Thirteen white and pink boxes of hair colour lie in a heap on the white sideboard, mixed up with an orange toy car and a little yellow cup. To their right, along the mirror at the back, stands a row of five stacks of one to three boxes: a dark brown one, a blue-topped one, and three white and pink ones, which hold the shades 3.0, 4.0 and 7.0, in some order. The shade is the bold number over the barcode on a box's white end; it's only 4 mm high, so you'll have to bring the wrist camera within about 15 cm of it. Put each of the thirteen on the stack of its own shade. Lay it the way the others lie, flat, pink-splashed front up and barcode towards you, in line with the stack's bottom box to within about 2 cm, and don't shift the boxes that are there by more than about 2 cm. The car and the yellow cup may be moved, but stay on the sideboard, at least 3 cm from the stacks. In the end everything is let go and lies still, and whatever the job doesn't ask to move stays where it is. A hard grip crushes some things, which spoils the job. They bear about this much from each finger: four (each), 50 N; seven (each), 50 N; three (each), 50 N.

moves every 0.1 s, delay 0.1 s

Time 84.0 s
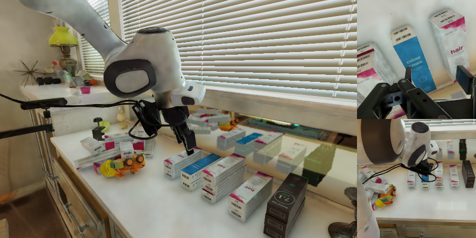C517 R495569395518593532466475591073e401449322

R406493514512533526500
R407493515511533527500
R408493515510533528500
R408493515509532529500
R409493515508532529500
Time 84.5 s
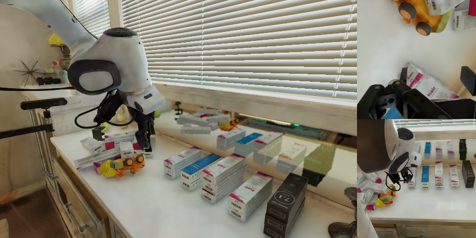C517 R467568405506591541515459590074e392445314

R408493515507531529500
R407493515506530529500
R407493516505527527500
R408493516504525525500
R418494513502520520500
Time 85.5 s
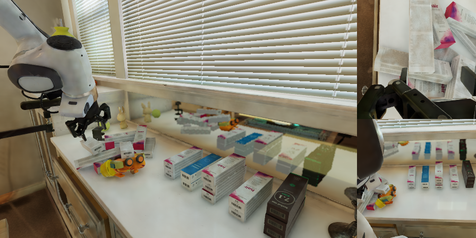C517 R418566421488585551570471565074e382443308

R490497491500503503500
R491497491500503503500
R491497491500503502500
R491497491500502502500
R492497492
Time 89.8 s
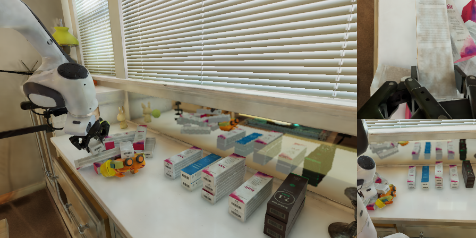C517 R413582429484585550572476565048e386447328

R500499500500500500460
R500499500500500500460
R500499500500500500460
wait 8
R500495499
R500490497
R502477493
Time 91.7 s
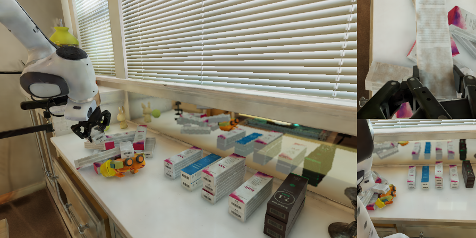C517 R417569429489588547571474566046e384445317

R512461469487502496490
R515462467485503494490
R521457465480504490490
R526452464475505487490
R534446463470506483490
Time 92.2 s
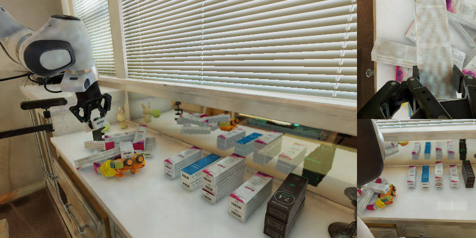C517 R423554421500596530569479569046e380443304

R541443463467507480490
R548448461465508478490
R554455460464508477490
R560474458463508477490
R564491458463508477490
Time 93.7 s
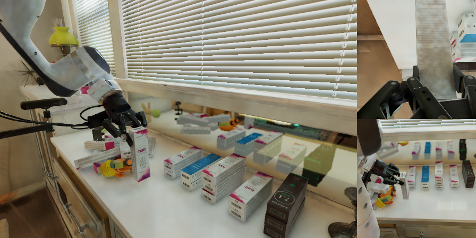C517 R467562387555560442573499569046e396451333

R507497495497501499490
R506496495497501499490
R505496495497501499490
R505497494496501499490
R505498494497501499490
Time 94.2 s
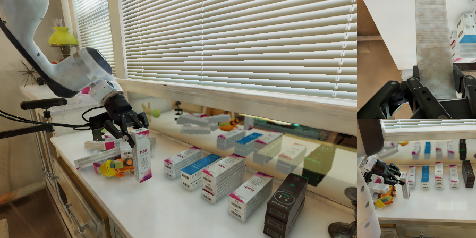C517 R468561386555560442573499568046e397451333

R503500496
R502501498
hold
hold
hold
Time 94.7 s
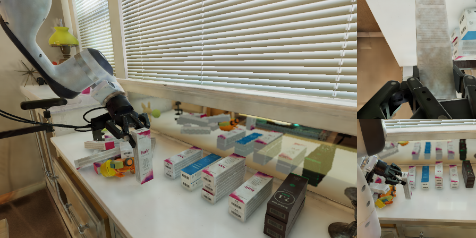C517 R469561385555558440574500568046e398452334

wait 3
R500504500
R500510501
R500517501499501500490
R500524501
R501523502
R501520502
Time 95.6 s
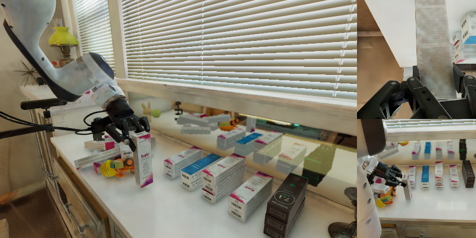C517 R469566385555557439574501567046e400453336

R501513503
R501507503
R501504503
R501502503
R501502502502500500540
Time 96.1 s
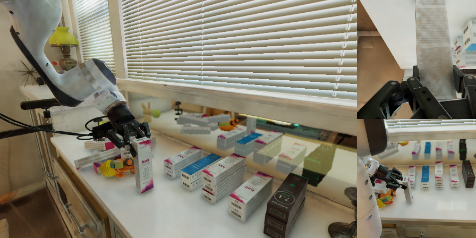C517 R469569385554557438574501567046e402454338

R500503502501500500540
R500502501501500500540
R500502500500500500534
R500502500500500500524
R500502500500500500515
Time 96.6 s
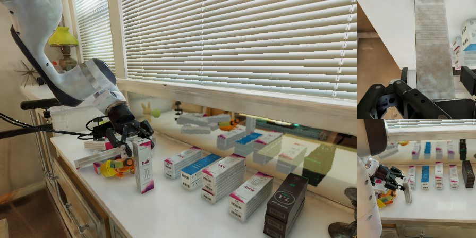C517 R470569385554558439574500567082e402454338

R499501500500500500505
hold
hold
hold
hold
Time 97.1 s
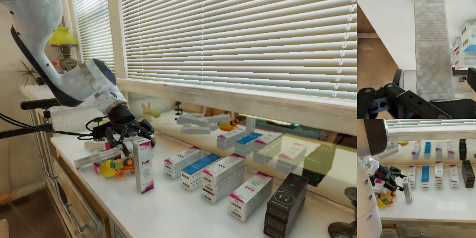C517 R469569386554558439574500567087e402454337

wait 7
R499498499503500503500
R498497499506500506500
R497494497514500514500
R494490493522500521500
R495490490529499527500
R495491488533499530500
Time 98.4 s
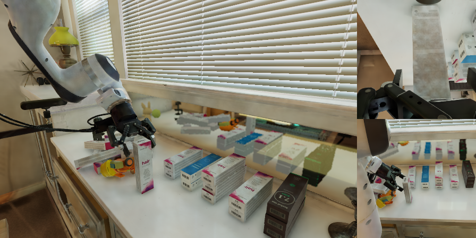C517 R469571388545573448575501566087e400452333

R495495488534498530500
R495499490534498530500
R495502494533498528500
R496503498531498526500
R498503500530498525500
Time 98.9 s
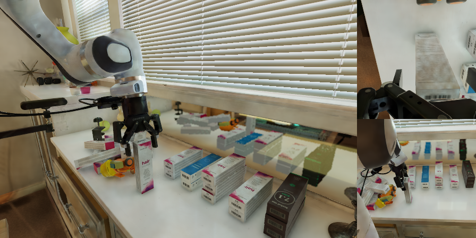C517 R469571387509599486575503566087e395446318

R498503502530498525500
R500503503532499526500
R501505504533499527500
R500508504534498530500
R502508507535498531500
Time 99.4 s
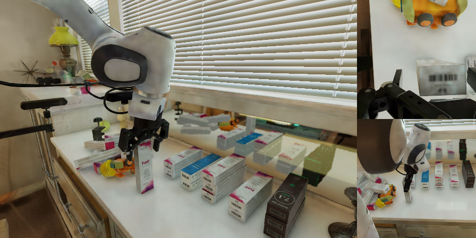C517 R467573386472591529575501567087e402448316

R504508509536498532500
R505509510537498532500
R505509510534498529500
R506509509531499526500
R506506509524499519500
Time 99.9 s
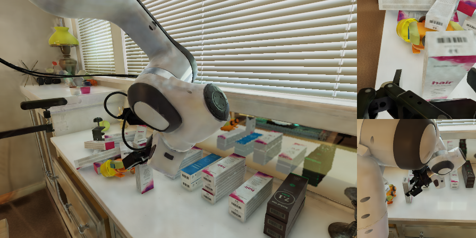C517 R466576386445559558574502568087e419455318

R505501508518499514500
R505496509512499508500
R504491509508500504500
R504488509506500502500
R503487508505500502500
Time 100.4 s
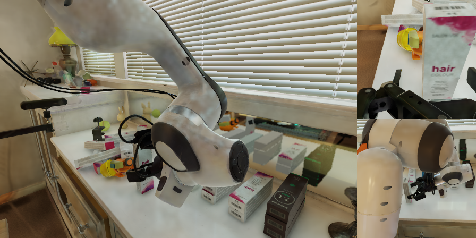C517 R467580386437541566573502568087e432464318

R502488507504500502500
R502490506504500502500
R502493504503501501500
R502496502
hold
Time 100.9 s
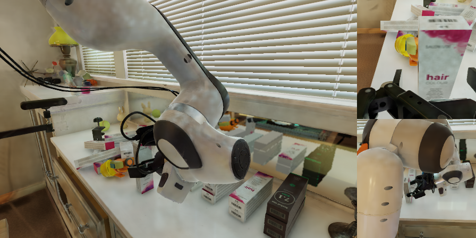C517 R467577387437539567573500568087e432464318

hold
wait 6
R501499499501501500500
R501497497501502501500
R501497497501502501460
R500498497501501501460
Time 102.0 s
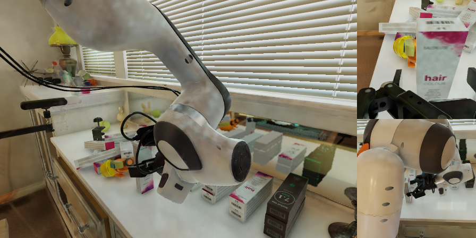C517 R468577388438537569574500567085e432464317

R499498497500501501460
R498499498500500501460
R498499498500500501460
R498499498500500501460
R498500498500500500460
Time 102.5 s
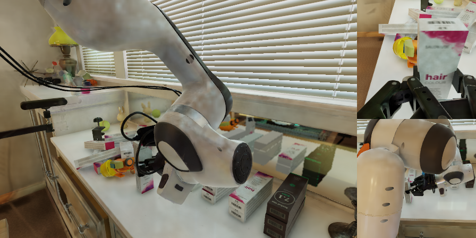C517 R468576387438536569574500567045e432464317

R499500498500500500460
R499494499500500500460
R499487499
R500471500500499498490
R501456501499497495490
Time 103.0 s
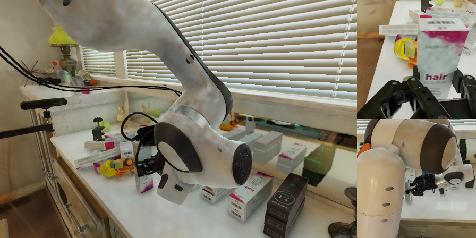C517 R468575387437535569574500567045e431463317

R506447504498489483490
R510444507497482473490
R513453512496476465490
R516464518496473460490
R519480521497472458490
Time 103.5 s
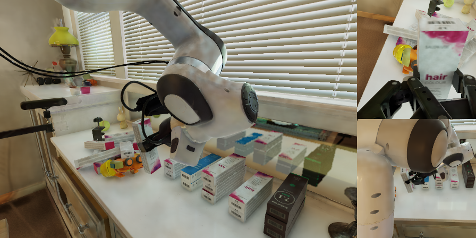C517 R472558390437553557556481580045e422457317

R522492521497471458490
R525499520498471458490
R527502519498471458490
R528503519499471458490
R527502519499471458490
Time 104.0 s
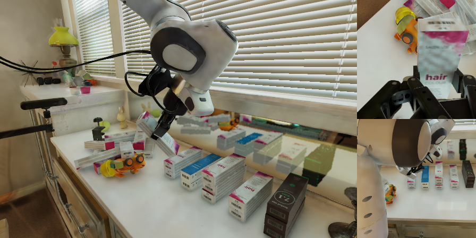C517 R479558398455582536510465593045e414453320

R527501519499471458490
R525502518499471457490
R524504518499470457490
R523505518499470457490
R522509519499470458490
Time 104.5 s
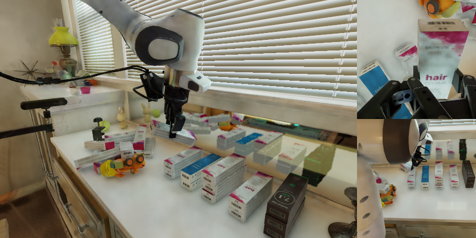C517 R490562406491596525461474588045e410452323

R523513520500470458490
R520521519500474465490
R517528518500478471490
R512526515500485481490
R510523513500490488490
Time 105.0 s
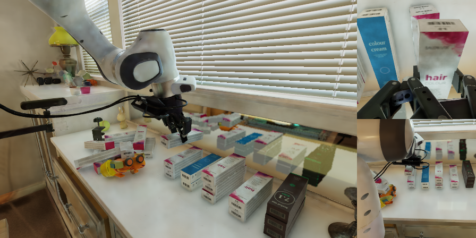C517 R497572411522594525432496573045e410453326

R508511510501494493490
R507500509501495494490
R506493509501496495490
R505490509501496495490
R505490509501497495490
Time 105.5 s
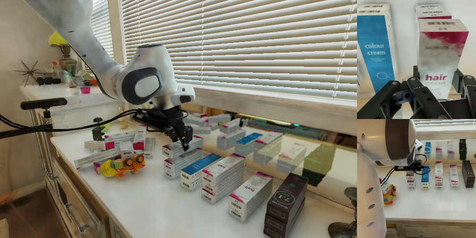C517 R498577412523594525430498572045e413455328

R505490509501497495490
R503491508501497496490
R502494505501498497490
R501496502
R500498499
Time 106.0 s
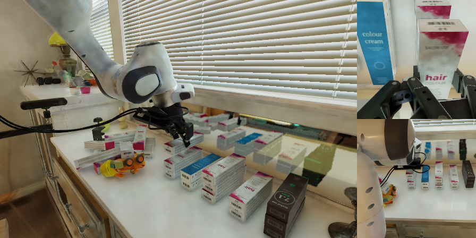C517 R499575414526593527428500569045e412455329

R500499498
R499499498
R499500498
R498500499
R498500499
R498500499
R498500499
R498500499
R498500499
R498500499
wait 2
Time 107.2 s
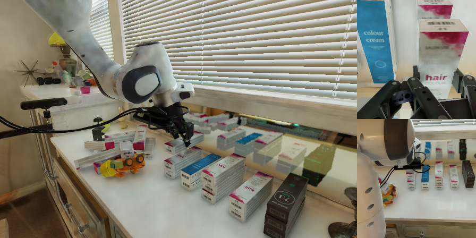C517 R499574414527593527428501569045e412454328

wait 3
R500505501
R501510502500499501490
R501518502
R502524503
R503525504
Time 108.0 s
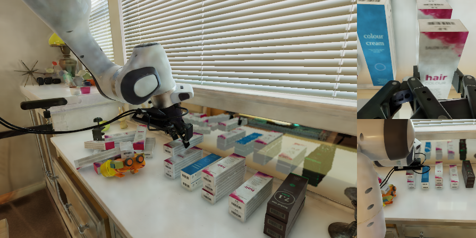C517 R498576413526593527428501569045e413455329

R504524504
R504517504
R505511504
R505507504
R505506504
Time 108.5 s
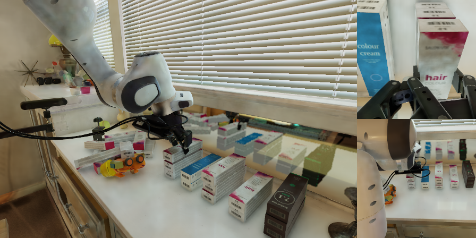C517 R498581413526593527427500569045e415456330

R505505504500499501518
R505505503500499501518
R505505504500500501518
R505505503500500501512
R503499502
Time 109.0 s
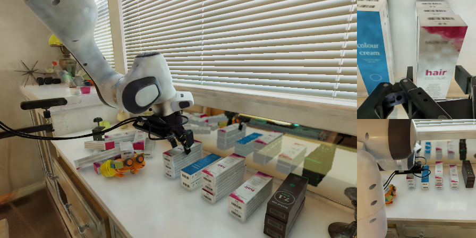C517 R498581414526593527427500568061e415457330

R501493500
R497478497
R492466494
R475457493495492497500
R459452493492484492500
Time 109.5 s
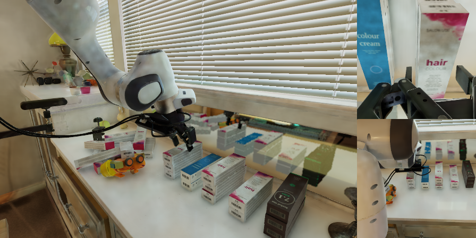C517 R500576416526592528426500567063e413455329

R443456493487475487500
R433464491483469484500
R431473489480466483500
R435478488479465483500
R442482487478465483500
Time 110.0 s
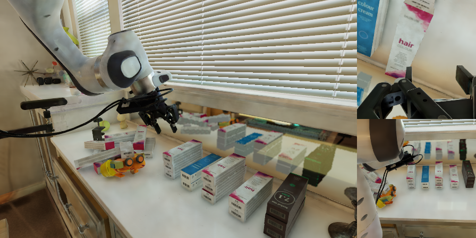C517 R481564419535591524409527531063e401449324

R448484487477465482500
R452488487476465482500
R454491488475465483500
R455494488474465483510
R457496489474465484510
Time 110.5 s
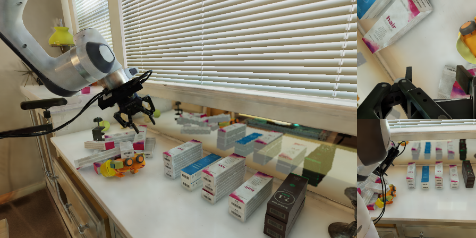C517 R464562420545588517415548476065e392446320

R459498490473466484509
R461500490472466484500
R462501490471467484500
R463503491470467485500
R464504492470468485500
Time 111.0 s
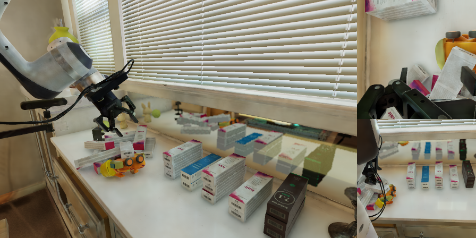C517 R449564421555583510447543427074e387446321

R464506493469468486500
R465510494468469487500
R465513496467469488500
R465516497466470488500
R465517500465471488500
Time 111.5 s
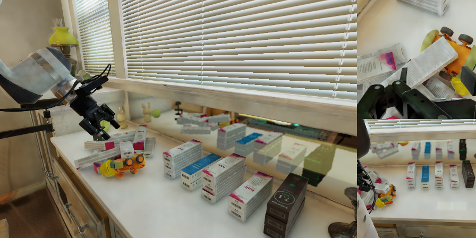C517 R435568421565576503490513401074e385447325

R463519502465472489500
R462520505464472490500
R459524506463473491500
R457527506463474491500
R457528507467479492500
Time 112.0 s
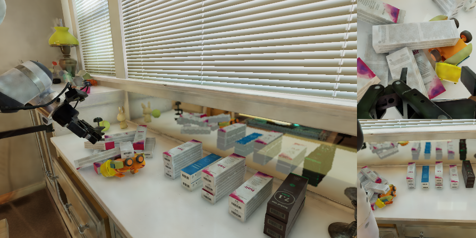C517 R419575422574567497526467409074e387451337

R459529507471482493500
R469523506479488495500
R478517505486492496500e494518529
R490508503492496497500e494511517
R498501501495499497500
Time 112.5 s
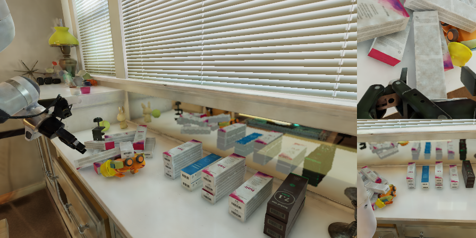C517 R407585424577563494539446426074e388458349

R503496500497500497500
R504494499498500497500
R503494498499500497500
R502495497499500497500
R501496497
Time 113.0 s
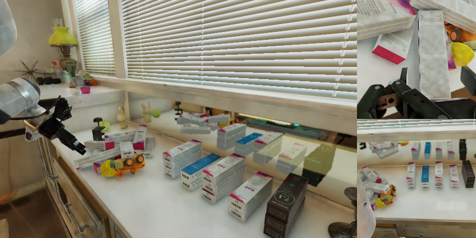C517 R407585425578562493539443427074e387459351

R501496498
R501497498
R501497499
R501498499
R500498499
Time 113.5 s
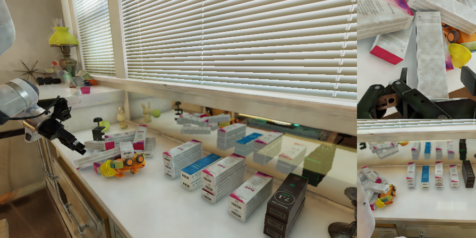C517 R407584425579561493538442428074e386459351

R500498499
R500498498
R500498498
R500499498
R500500498
R499501497
R499501497
R499501497
R499501498
hold
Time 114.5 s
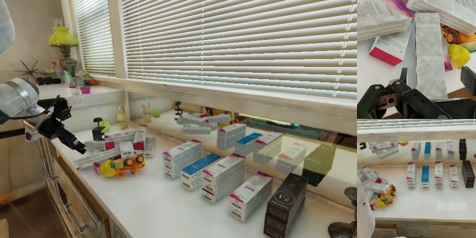C517 R407584424579561493538442428074e386459351

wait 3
R499498499
R499497497
R502500496
R506504496
R511512497
R516519498
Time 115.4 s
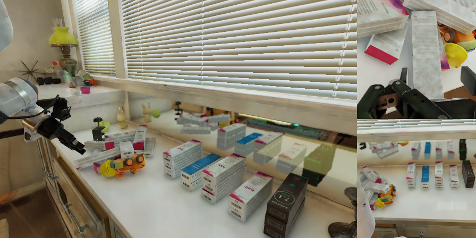C517 R407584422580560492537441428074e386458350

R517521500
R517523503
R513521505
R510520507
R506517507
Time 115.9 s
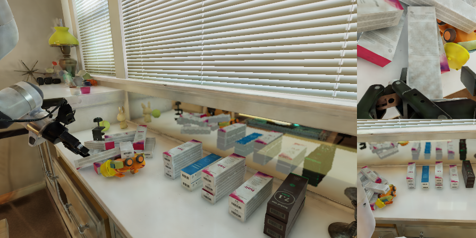C517 R412587420579560491537440429074e387459350

R504514508503499501500
R502512508503499501500
R502511508503500500500
R503511508
R503511508
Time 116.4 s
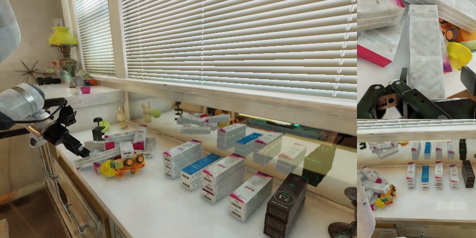C517 R413589421579560491537441428074e388460352

R502510507
R501508506
R500504505501500501460
R500501504500500501460
R499499502500500500460
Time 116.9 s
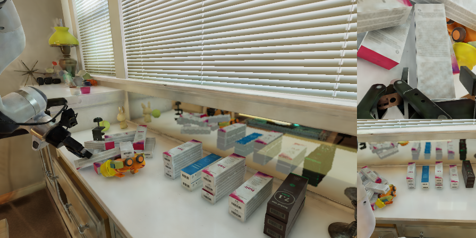C517 R414592422579561492537442427061e389461353

R499498501500499500460
R499498499500499500460
R499499499500499500460
R499499499500499500460
R499499499500499500460
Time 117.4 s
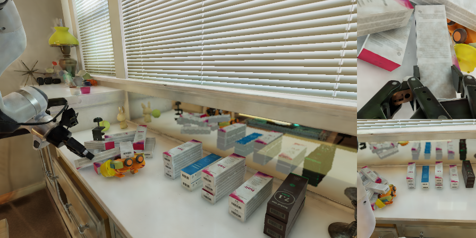C517 R414592423579561492537443427045e389461353

R499499499
R499499499
R499499498
R499499498
R500499498
R500498498
R500499498
R500499498
R500494498
R500490498
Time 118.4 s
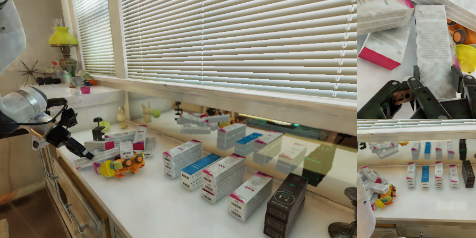C517 R413592423579561493538443428045e389461353

R501476499
R502464499
R504450497500503501490
R506441494500504503490
R506446492500505503490
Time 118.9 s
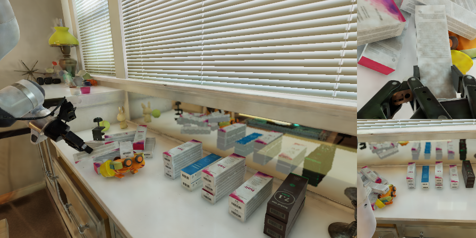C517 R413582424578562494538444427045e388457347

R506456491500504504490
R504473491500503503490
R502487492499502502490
R501495493498502502490
R499499494498502502490
